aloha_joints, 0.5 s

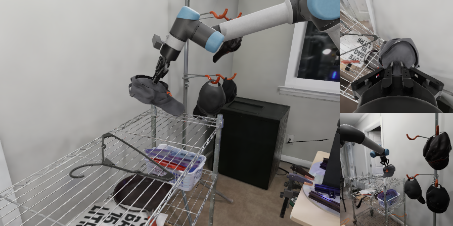R joints -152 -50 67 -137 -95 -25, 708 496 211, 47 15 -87, 71 -65 27, 19. Camera 38 1210 406, 60 -72 -34, -77 -64 0
[-2.661, -0.864, 1.169, -2.383, -1.656, -0.434, 0.22]

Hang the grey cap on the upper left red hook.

[-2.763, -1.086, 1.642, -3.071, -1.729, -0.420, 0.01]
